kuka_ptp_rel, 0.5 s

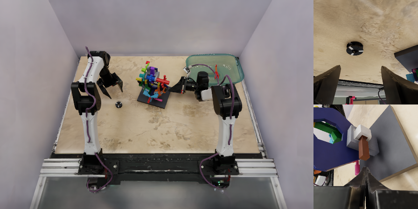R joints 8 129 68 44 -65 39, 439 -73 71, 26 96 -13, 52 -25 -82, 0. L joints -1 136 125 -86 8 -36, 405 254 78, -13 -14 -98, 58 -82 4, 71. Camera -155 12 954, 48 0 -87, 0 -100 0

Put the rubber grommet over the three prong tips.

L: PTP_REL {A1 0.05, A2 -0.06, A3 -1.78, A4 1.26, A5 0.03, A6 -0.22}
